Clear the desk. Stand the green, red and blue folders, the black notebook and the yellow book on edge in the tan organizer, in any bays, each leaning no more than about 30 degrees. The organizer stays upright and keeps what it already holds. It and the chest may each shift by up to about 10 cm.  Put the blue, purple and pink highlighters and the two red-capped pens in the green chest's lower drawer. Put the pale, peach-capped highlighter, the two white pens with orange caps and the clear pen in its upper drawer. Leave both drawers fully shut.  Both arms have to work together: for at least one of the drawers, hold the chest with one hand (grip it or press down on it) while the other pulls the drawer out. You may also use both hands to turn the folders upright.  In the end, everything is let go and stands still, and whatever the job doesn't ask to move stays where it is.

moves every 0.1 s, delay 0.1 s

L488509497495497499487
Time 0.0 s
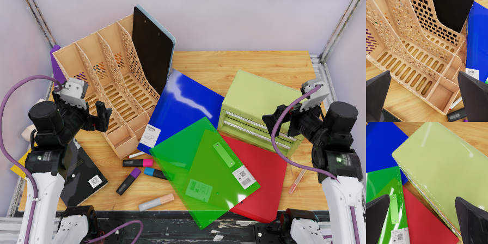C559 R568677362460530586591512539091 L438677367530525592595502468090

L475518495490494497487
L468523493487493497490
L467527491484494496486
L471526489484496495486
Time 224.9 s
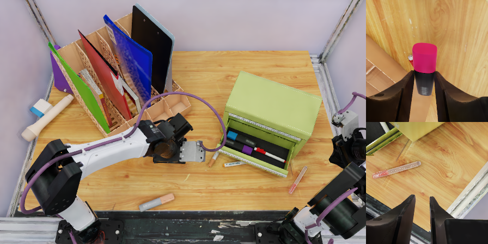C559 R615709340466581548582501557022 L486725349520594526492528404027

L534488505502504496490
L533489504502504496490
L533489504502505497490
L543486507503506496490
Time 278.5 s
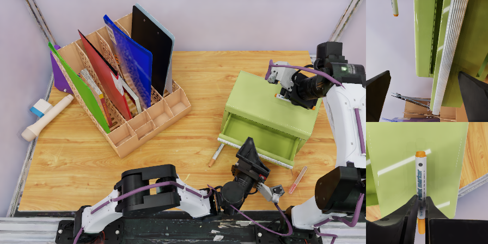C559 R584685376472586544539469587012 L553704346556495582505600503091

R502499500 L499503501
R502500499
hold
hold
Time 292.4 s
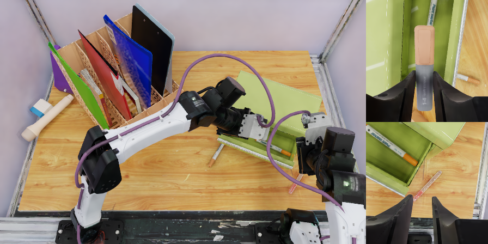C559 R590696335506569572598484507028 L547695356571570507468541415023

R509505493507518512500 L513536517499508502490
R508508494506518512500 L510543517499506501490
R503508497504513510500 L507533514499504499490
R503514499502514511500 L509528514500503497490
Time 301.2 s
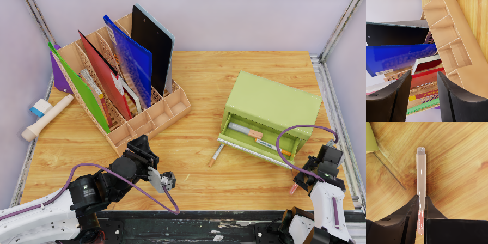C559 R601742333522585548577515438010 L474695345550536579489593465035

R500500501500500500491
R500500501500500500491
R498486497508500496491
R497471494515500492491
R495458489519496490491
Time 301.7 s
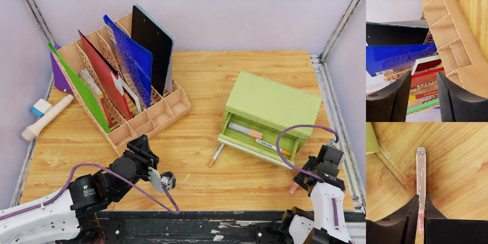C559 R601739334524582552577516439010 L474695345550536579489593465035

R491460482515493491491
R486470475503486494491
R483470474497480495491
R481462477496474494491
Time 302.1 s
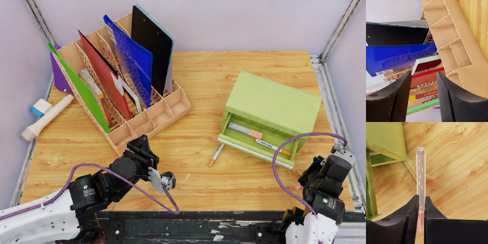C559 R601722332530564571583520448011 L474695345550536579489593465035

R478459480497470493491
R474463485498466493491
R470468490497464494491
R468476498497463495491
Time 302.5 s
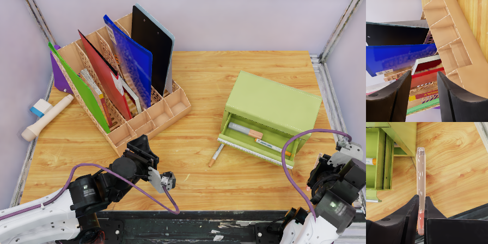C559 R600708328524561576592512462011 L474695345550536579489593465035

R466480505498462496491
R466485514499463496491
R467488519500465495491
R469490525500467495491
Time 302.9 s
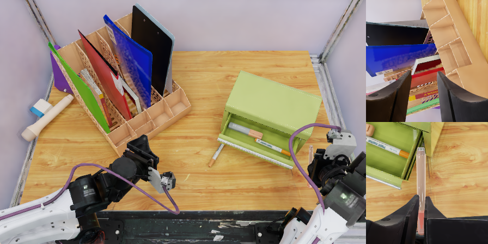C559 R592699330500562579600504497011 L474696345550536579489593465035

R474489529501470494491
R480488533502473493491
R483488534503474492491
R485489531503475491491
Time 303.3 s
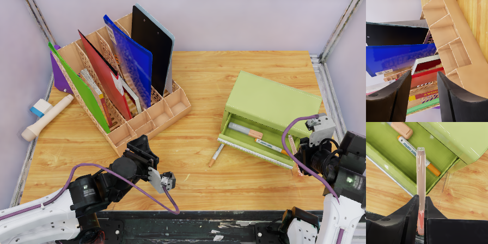C559 R582696338476563574595502530011 L474696345550536579488593465035

R485488528504474490491
R485489523503473490491
R485492518502472490491
R484495511499472490491
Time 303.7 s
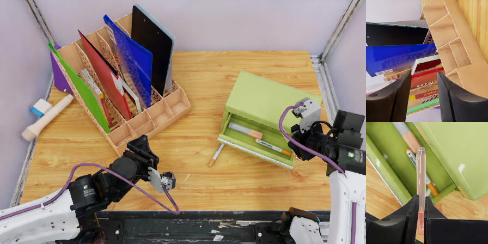C559 R579693347465565567585493551011 L474696345550536579488593465035

R483499503497471489491
R483502496494471489491
R484502491494471489491
R487508490493473489491
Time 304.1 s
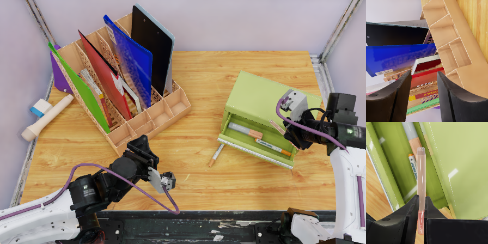C559 R576692351457570557571487569011 L474696345550536579488593465035

R488513489492474489491
R492526490492479491491
R496536492493484493491
R499541494495490495491
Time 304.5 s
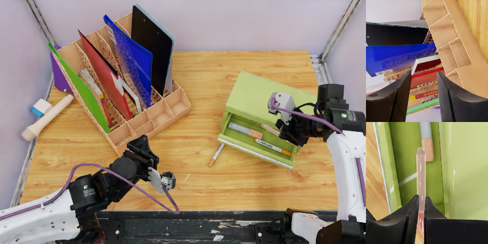C559 R572695352452577542549484586011 L474696345550536579488593465035

R500546494495494497491
R500542496496496498491
R500535498498497499491
R499525498
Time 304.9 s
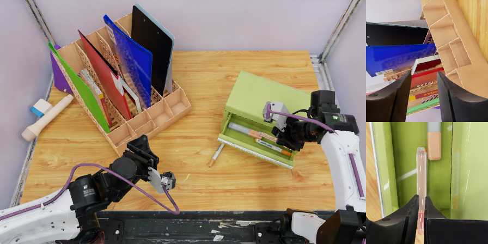C559 R573705352453580537544485588011 L474696345550536579488593465035

R499522496
R499521495497498500491
R499523494496499500491
R499523492495499500491
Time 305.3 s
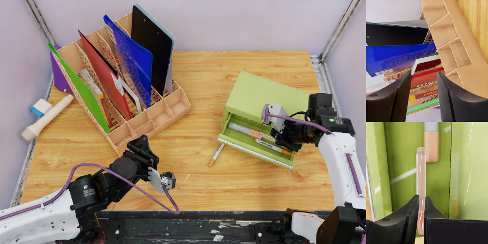C559 R573708354453579539543483588011 L474696345550536579488593465035

R499522492496499500491
R499522492496499500491
R499523491495499500491
R499520491495499500491
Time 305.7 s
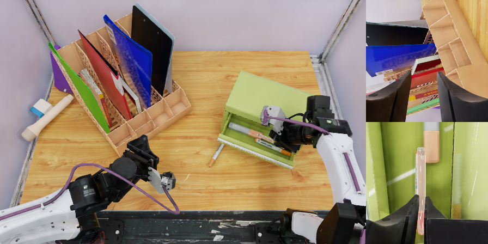C559 R573711354453579539543482588011 L474696345550536579488593465035

R499517490495499500491
R499514490495499500491
R499514489495499500491
R499514488495499500491
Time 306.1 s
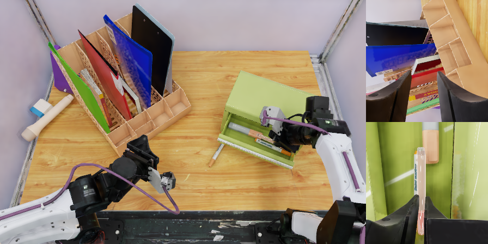C559 R573713355453579539543482588011 L474696345550536579488593465035

R499514488495499500491
R499512489495499500491
R499506493497500500491
R499503495
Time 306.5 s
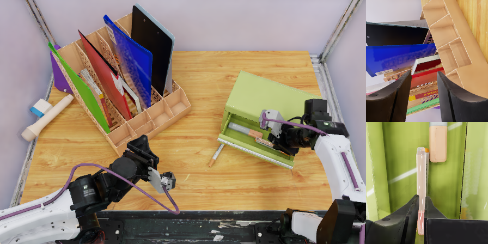C559 R573715353453580537543484589011 L474696345550536579488593465035

R499502496
R499501496
R499500497
R499500498
